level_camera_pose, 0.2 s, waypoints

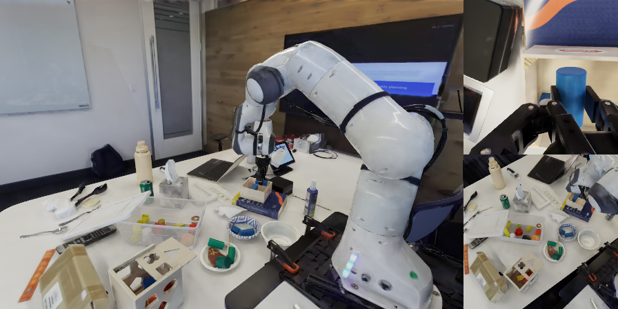R 174 524 1084, 9 98 20, -44 22 -87, 29. Camera 650, 1 33 94, 100 -3 0
R544631521509598520456522413029

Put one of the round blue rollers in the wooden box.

R545638524509598518458520412000
